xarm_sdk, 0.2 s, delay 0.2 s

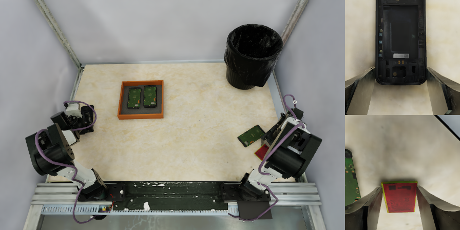R 203 -450 15, 10 -13 -99, -79 -62 0, 49. L 330 451 21, 78 9 -62, 13 -99 1, 70. Camera -154 -39 966, 49 4 -87, 1 -100 -4
right.set_servo_cartesian([202.5, -449.7, 14.7, 180.0, -9.7, -51.8])
right.set_gripper_position(482)
left.set_servo_cartesian([330.4, 451.3, 21.4, 179.1, -52.0, 8.0])
left.set_gripper_position(695)

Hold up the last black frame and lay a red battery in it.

right.set_servo_cartesian([224.0, -390.6, 57.5, 179.6, -9.7, -43.3])
right.set_gripper_position(358)
left.set_servo_cartesian([311.5, 359.1, 72.6, 180.1, -52.3, 5.4])
left.set_gripper_position(568)
